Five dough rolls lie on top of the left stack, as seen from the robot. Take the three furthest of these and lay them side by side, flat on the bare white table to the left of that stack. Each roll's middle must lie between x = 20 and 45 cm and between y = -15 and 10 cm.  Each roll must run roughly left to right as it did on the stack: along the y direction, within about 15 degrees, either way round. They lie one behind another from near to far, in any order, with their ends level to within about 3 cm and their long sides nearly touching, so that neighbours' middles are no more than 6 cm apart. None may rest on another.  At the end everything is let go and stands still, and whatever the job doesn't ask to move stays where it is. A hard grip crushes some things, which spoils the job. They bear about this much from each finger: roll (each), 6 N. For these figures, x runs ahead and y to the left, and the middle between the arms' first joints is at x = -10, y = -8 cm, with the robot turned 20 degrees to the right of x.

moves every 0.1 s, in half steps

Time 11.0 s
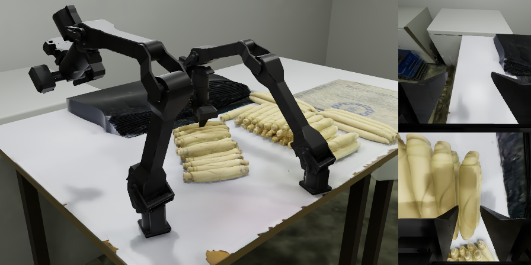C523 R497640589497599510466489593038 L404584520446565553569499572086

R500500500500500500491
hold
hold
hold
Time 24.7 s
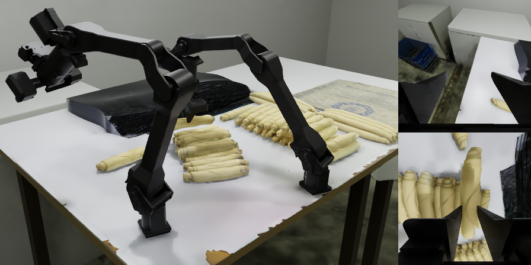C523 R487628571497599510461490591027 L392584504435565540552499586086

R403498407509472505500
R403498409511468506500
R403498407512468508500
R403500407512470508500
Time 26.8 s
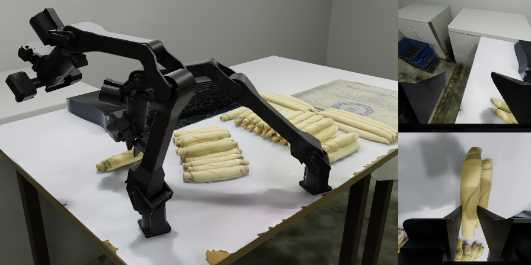C523 R448640534484597520435474571027 L392584504435565540552499586086

R496536503495500495500
R497528505
R496518503
R498512500
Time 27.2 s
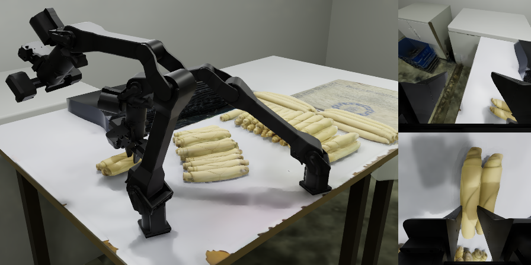C523 R447645534485597519435476572027 L392584504435565540552499586086

R500506500
hold
hold
hold
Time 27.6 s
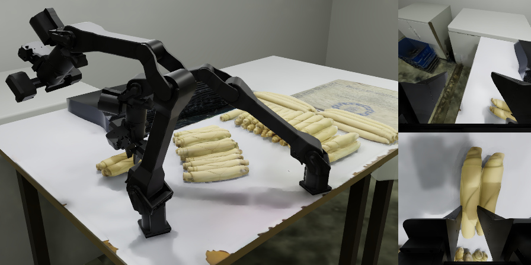C523 R447646534485597519435476572027 L392584504435565540552499586086

hold
hold
R500502500498500498506
R500500500498500498506
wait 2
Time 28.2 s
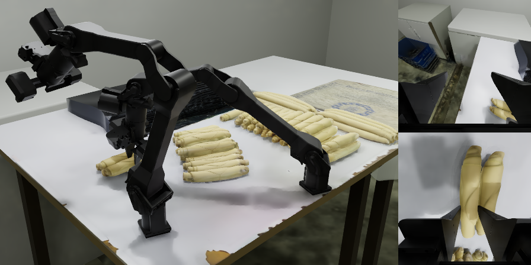C523 R447646534486597518435477572032 L392584504435565540552499586086

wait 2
R502486498502500502500
R505470495
R522444496
R535422504
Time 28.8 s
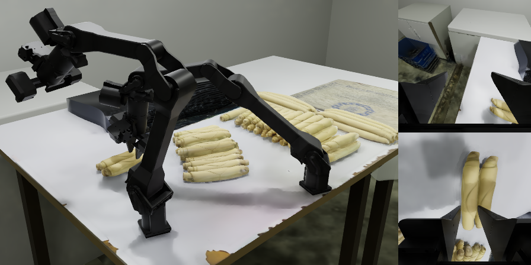C523 R450638534485597519434476572032 L392584504435565540552499586086

R565442534495510497500
R585472560488520492500
R598494576484526489500
R599498578484528489500
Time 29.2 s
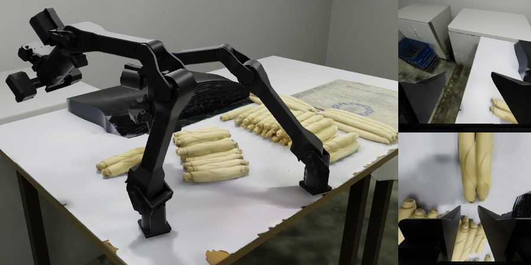C523 R466632546493599513444485582032 L392584504435565540552499586086

R596498577486530490500
R597498579486532492500
R594500577489528494500
R594500577489524494500
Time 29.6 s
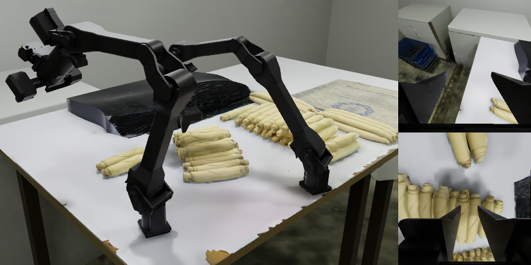C523 R483631559499600506460494591032 L392584504435565540552499586086

R587508570489514496500
R578514564491506497500
R551524540493502497500
R526526520493500497500
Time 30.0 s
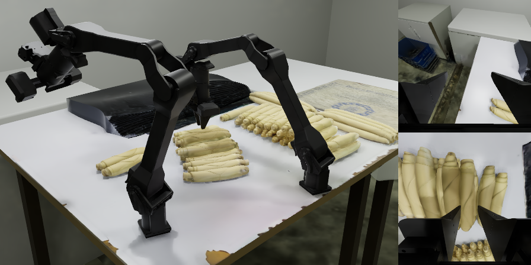C523 R499634572502600500466501594032 L392584504435565540552499586086

R507516505
R502506502
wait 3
R498504498
R497506496
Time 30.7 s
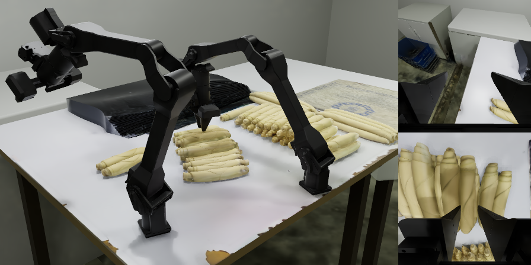C523 R499636572502600497466503594032 L392584504435565540552499586086

R498504498
R500504500
R500506500
R500508500
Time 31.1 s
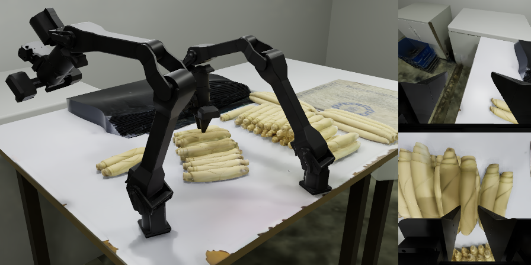C523 R499637572502600498465503594032 L392584504435565540552499586086

R498508500
R500506500
R502506500
R502506500
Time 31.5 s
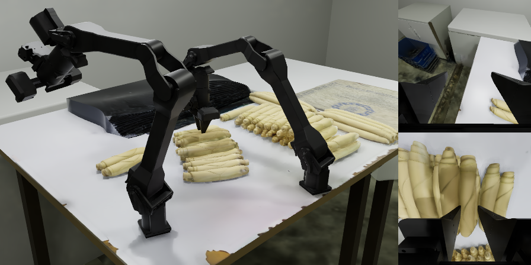C523 R499638572502600498465503594032 L392584504435565540552499586086

R500500500
hold
hold
hold
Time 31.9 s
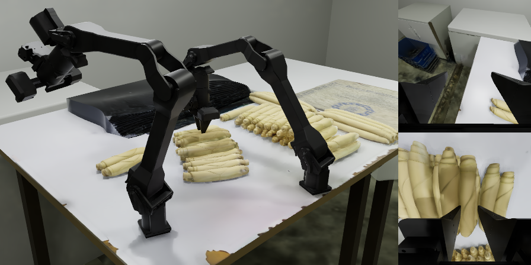C523 R499638572502600498465503594032 L392584504435565540552499586086

hold
R498502502
R497504507
R496504513
R495504517
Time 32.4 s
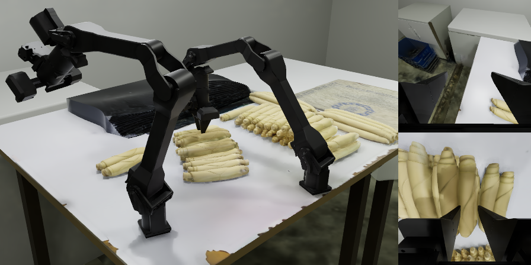C523 R498638573503600496466504594033 L392584504435565540552499586086

R493504517
R493504515
R498502511
R499500506
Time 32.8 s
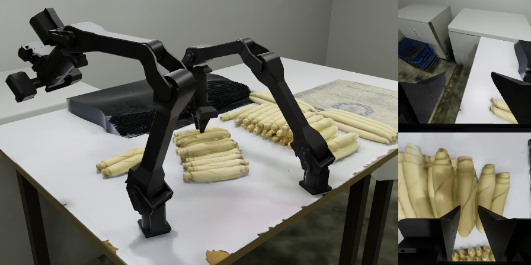C523 R497638574502600496466504594033 L392584504435565540552499586086

R500498500
R503496495
R506498489
R507502485
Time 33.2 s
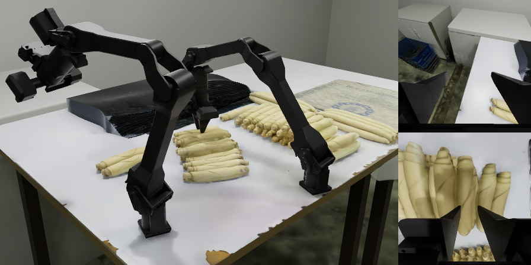C523 R498638574502600497466504594033 L392584504435565540552499586086

R504502489
R501500496
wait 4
R500504500
R500506500
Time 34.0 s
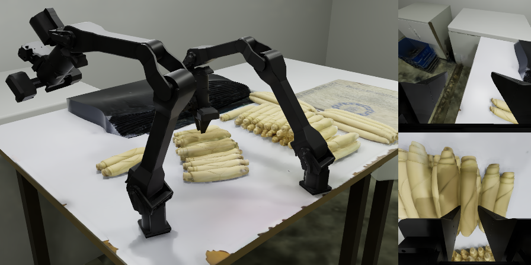C523 R498639572502600497465504594033 L392584504435565540552499586086

R500508498
R500508500
R500506500
R500506500
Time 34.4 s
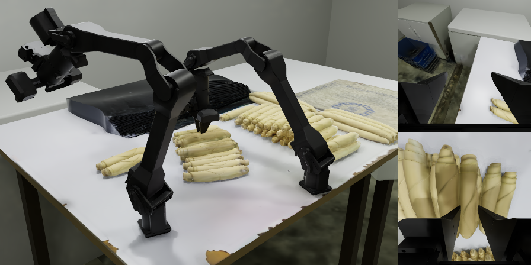C523 R498640572502600497466503594033 L392584504435565540552499586086

R500506500
hold
R500500500
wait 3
R500500500500500500490
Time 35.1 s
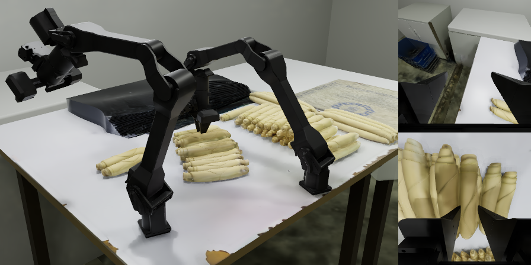C523 R498640572502600497465503594029 L392584504435565540552499586086

R500500500500500500490
hold
hold
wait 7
R500484500
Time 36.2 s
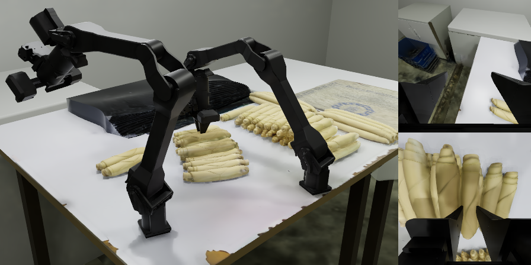C523 R498640572502600497465504594023 L392584504435565540552499586086

R500468500
R488442488504500501500
R478424475
R448444446505492503500
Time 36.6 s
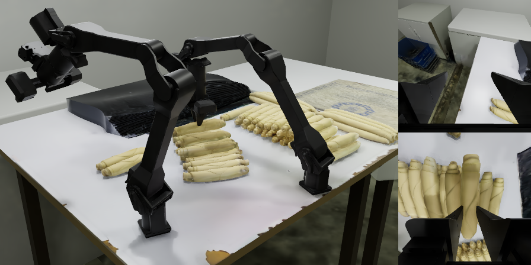C523 R495629569502600500465501594023 L392584504435565540552499586086

R428472421505486503500
R415496407507476503500
R413496409507470505500
R416496411509468505500
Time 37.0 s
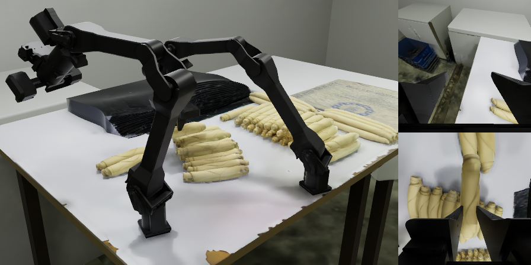C523 R478628551499600504450497586023 L392584504435565540552499586086

R414498411509468507500
R413498409510470508500
R414498411510474508500
R424512422512484510500
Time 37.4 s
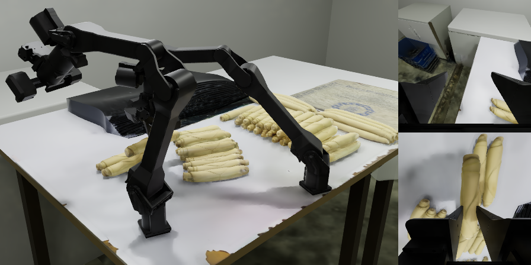C523 R461629534493599510434488574023 L392584504435565540552499586086

R435526430512494510500
R462536458505498503500
R482534481497500496500
R496516499
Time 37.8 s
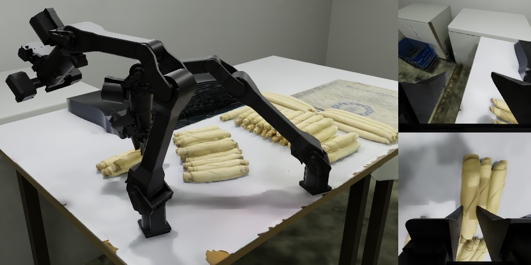C523 R454636527492599513433485573023 L392584504435565540552499586086

hold
R500496498
R500496498
R500496500
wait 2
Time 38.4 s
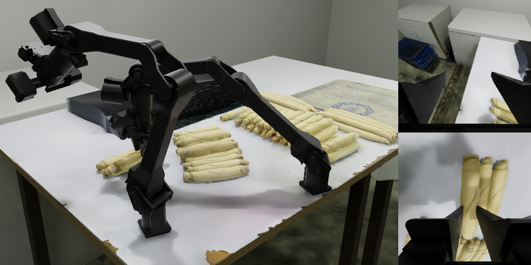C523 R454636527492599512433486573023 L392584504435565540552499586086

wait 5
R500508500498500498500
R500518498
R500530498493500495500
R502542500493500493500
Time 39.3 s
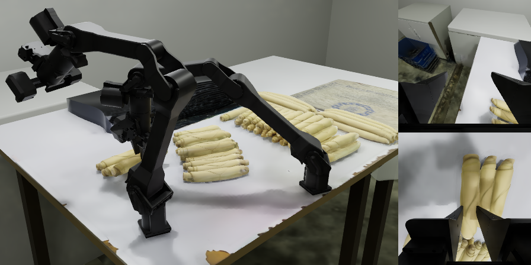C523 R454640526494599509433489574023 L392584504435565540552499586086

R502538500493500493500
R502532500495500495500
R500520500
R500512498498500498500
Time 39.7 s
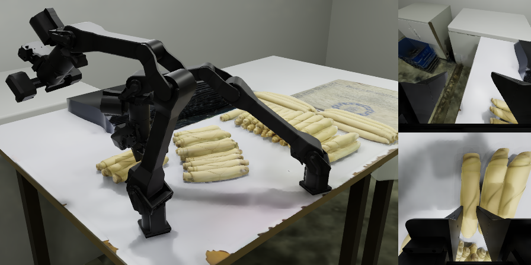C523 R455645526497600506433493574023 L392584504435565540552499586086

R500506500
R500504498
hold
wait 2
R500502500500500498506
